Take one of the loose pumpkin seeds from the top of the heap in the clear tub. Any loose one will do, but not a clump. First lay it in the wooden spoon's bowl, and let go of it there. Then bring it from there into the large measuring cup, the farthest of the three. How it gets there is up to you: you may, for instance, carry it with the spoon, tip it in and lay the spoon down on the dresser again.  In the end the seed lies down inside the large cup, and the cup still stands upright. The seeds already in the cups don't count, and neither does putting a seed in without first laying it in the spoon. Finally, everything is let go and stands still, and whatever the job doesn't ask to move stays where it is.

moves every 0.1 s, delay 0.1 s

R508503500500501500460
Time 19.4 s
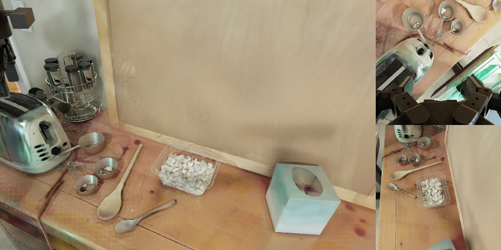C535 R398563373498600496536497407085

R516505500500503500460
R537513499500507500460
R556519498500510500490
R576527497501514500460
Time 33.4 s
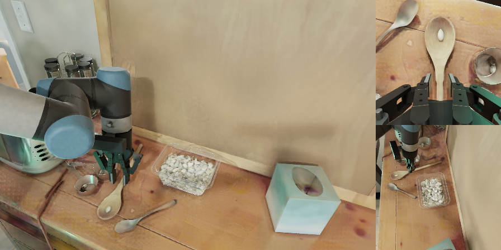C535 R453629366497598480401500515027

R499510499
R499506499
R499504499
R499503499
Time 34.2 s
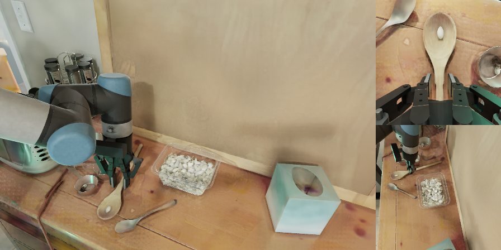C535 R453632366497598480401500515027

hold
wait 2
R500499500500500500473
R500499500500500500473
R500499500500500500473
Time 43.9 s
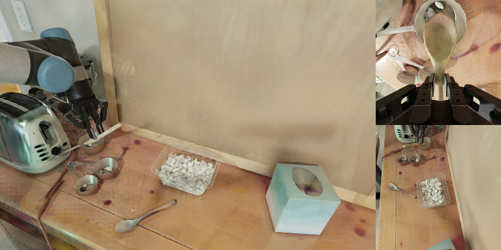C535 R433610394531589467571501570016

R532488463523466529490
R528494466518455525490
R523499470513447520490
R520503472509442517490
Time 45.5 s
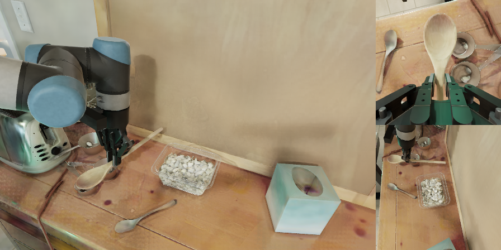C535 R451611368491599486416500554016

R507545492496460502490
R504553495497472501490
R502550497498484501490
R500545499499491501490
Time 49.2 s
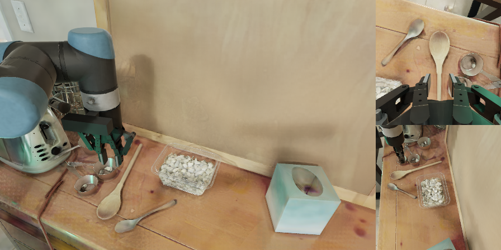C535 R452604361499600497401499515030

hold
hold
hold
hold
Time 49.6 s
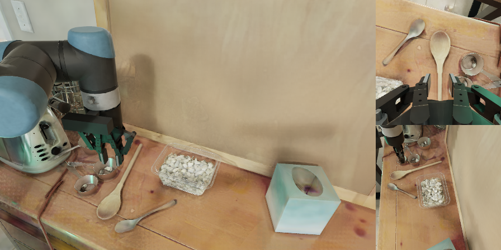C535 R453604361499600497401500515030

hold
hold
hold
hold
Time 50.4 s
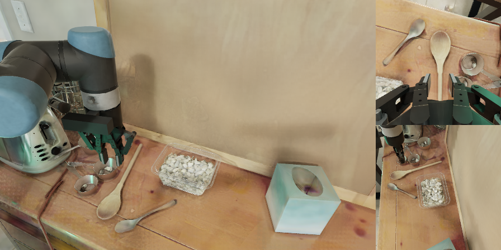C535 R453604361499600497401500515030

done
